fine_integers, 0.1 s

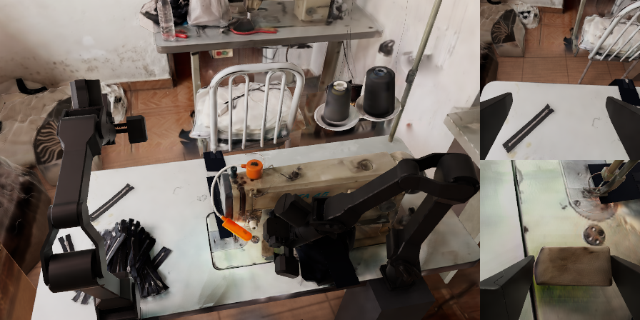R 135 -34 22, 30 53 -80, 95 -21 22, 63. L 354 323 280, 75 -3 -66, -2 -100 2, 86. Camera -409 143 895, 70 -13 -70, -18 -98 0
13542,-3392,2219,-21096,-18209,-8839,6255,35437,32270,28025,28350,-197,12926,8556

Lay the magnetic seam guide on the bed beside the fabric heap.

13588,-3446,2232,-21097,-18205,-8844,7578,35438,32268,28039,28338,-200,12940,8555
